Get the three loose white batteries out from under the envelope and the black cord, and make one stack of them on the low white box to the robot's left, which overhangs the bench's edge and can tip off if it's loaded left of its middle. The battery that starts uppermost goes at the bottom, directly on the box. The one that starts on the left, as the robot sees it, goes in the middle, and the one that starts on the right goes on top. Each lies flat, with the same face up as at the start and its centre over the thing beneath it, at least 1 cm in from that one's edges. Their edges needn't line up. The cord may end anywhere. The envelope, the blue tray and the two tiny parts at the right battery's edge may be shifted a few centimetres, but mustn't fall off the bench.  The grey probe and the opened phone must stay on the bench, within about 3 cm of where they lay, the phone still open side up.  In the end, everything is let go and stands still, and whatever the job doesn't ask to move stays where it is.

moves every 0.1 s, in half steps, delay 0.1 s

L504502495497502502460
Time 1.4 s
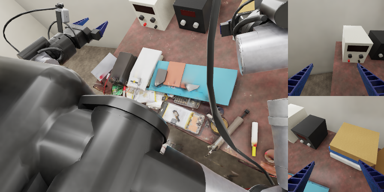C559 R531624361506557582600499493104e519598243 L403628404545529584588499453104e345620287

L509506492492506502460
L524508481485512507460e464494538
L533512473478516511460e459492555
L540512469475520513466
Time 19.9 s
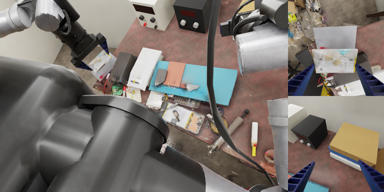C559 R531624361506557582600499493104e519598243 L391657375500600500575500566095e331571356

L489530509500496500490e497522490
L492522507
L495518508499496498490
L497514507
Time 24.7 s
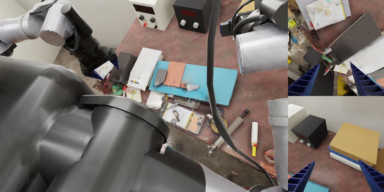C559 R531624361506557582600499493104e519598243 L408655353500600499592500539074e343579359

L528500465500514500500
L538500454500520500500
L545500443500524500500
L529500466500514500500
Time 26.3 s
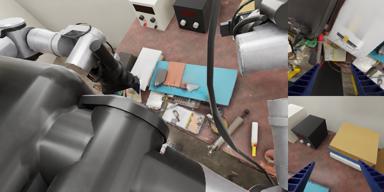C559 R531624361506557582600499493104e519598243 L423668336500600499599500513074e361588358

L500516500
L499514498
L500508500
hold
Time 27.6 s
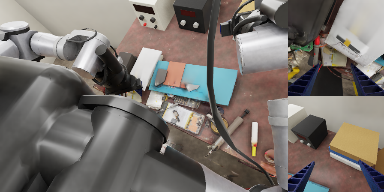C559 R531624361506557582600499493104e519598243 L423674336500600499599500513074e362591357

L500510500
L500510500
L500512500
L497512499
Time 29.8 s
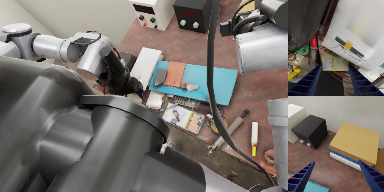C559 R531624361506557582600499493104e519598243 L423677335500600496600500510063e362592356

L504494502497504499490
L503494501496504500490
L506494499496506500490
L507494496497506499490
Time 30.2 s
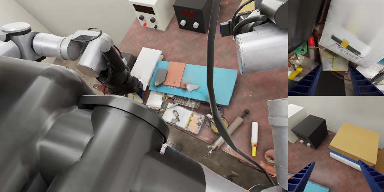C559 R531624361506557582600499493104e519598243 L424676335500600493600500506063e362591357

L506492482496510498490
L504492472495512499490
L504492465496514500490
L503494463496516500490
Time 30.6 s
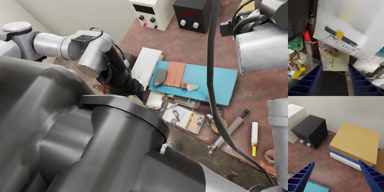C559 R531624361506557582600499493104e519598243 L425675330500600491600500499063e364591357

L503482463497516499490
L502470468500516500490
L503432489509516499490
L501402509515514498490
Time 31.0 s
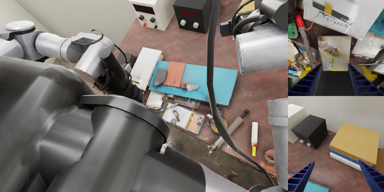C559 R531624361506557582600499493104e519598243 L424668324498600492599501488063e366589358

L489418532513518494490e491454524
L470452546508522498490
L461466552507520500490
L462478553504520500490
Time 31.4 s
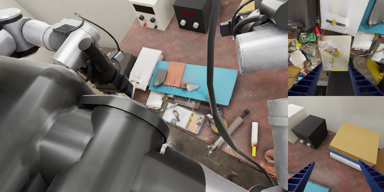C559 R531624361506557582600499493104e519598243 L420656333499600499597500474063e362581362

L456490555502520499490
L453496554500518500490
L469498533500512500490
L471500536500512500490
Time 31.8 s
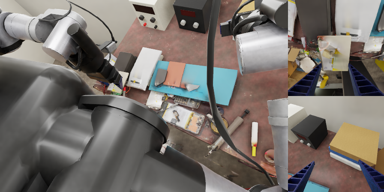C559 R531624361506557582600499493104e519598243 L411655343499600500592500461063e351575363

L461498547499518498490
L453498557500516500490
L470498535500510500490
L471498536500510500490
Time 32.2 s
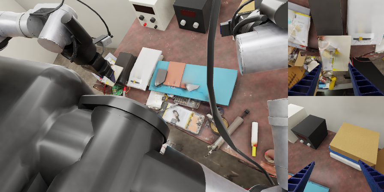C559 R531624361506557582600499493104e519598243 L404655352500600500587500450063e343570362

L461498547500518500490
L453500557501518502490
L470500535500510500490
L471500536500508500490
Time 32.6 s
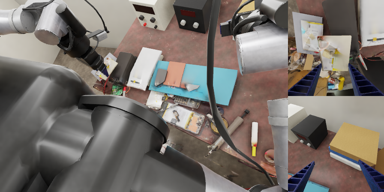C559 R531624361506557582600499493104e519598243 L396655361500600500580500440063e336566360

L461500547500516500490
L454500556500516500490
L471500534500510500490
L481514526500506500490
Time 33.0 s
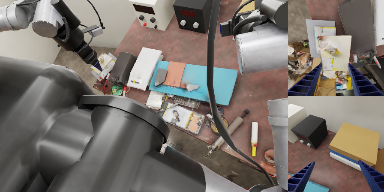C559 R531624361506557582600499493104e519598243 L389655370499600499573500432063e332564358

L485526521500508500490
L483528518
L488522512500504500490e494518494
L490518511e494516494
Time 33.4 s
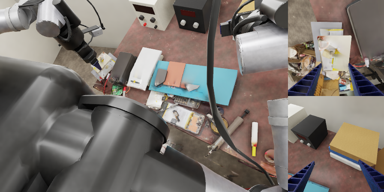C559 R531624361506557582600499493104e519598243 L386661373499600500569500428063e331565357

L492512507500502500490
L497510507
L499512503
L500514500
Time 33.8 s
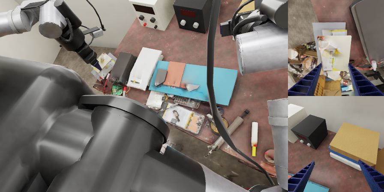C559 R531624361506557582600499493104e519598243 L385663375499600500569500427063e331567357

L500514500
L500512500
L500506500
hold
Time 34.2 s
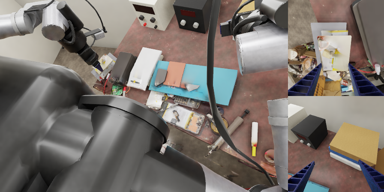C559 R531624361506557582600499493104e519598243 L385666375499600500569500427063e331569357

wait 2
L500508500
L501518502
L500522500
L500518500
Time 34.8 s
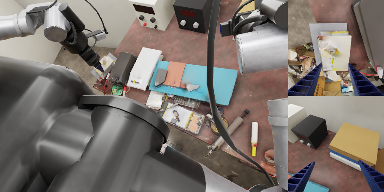C559 R531624361506557582600499493104e519598243 L385668375500600500569500427063e332570357

L500516500
L500514500
L499512498
L499512498
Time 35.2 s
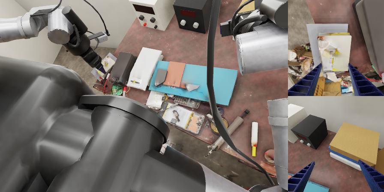C559 R531624361506557582600499493104e519598243 L385671375500600500569500427063e333572357

L500512500
L500508500
L500504500500500500514
L500502500500500500508
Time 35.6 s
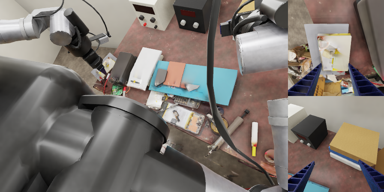C559 R531624361506557582600499493104e519598243 L385673375500600500569500427066e333573357

hold
hold
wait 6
L500486500
L500474500
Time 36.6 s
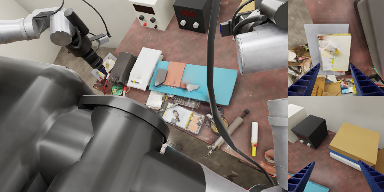C559 R531624361506557582600499493104e519598243 L385673375499600500569500427071e333571357

L503442501
L506418499
L535420481502494499500
L561434458502490499500
